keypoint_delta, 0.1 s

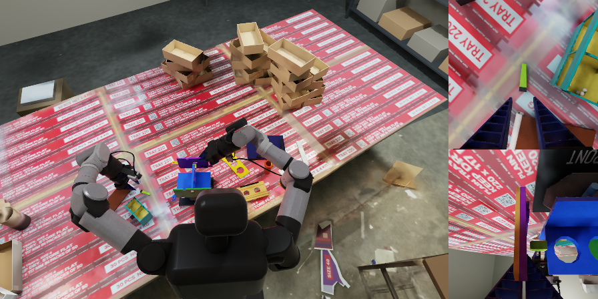R -149 1067 647, -71 70 -1, 1 1 -100, 6. L -463 1155 554, 39 92 -8, -29 4 -96, 32. Camera 1220, -2 83 55, 100 3 0

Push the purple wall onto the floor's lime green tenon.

R500500500500500494500500506 L505504502503498500501499491
